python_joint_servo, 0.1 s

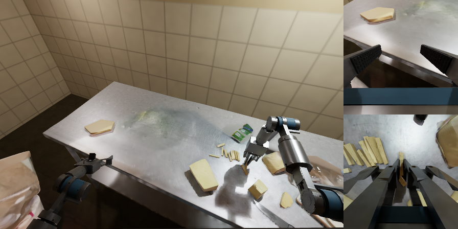R joints 140 -79 -83 -38 0 84 12, 555 -426 16, 8 -4 -100, -41 -91 0, 7. L joints -80 -90 104 -100 17 45 -19, 569 392 60, 73 0 -68, -1 -100 -2, 93. Torso joints 311. Base. Camera 51 1 863, 73 0 -68, 0 -100 -1
right.servo_j([2.447, -1.387, -1.457, -0.659, 0.005, 1.461, 0.211])
right.gripper.move(0.007)
left.servo_j([-1.393, -1.567, 1.819, -1.745, 0.299, 0.780, -0.334])
left.gripper.move(0.093)
torso.move(0.311)
base.move(0.000, 0.000, 0.000)

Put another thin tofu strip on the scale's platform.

right.servo_j([2.446, -1.387, -1.456, -0.694, 0.005, 1.496, 0.211])
